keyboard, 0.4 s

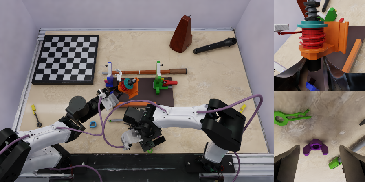R 66 934 293, -2 100 1, -46 -2 89, 72. L -80 785 430, 79 -1 61, 55 46 -70, 25. Camera 957, -1 88 48, 100 1 0

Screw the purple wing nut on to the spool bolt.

L> x12
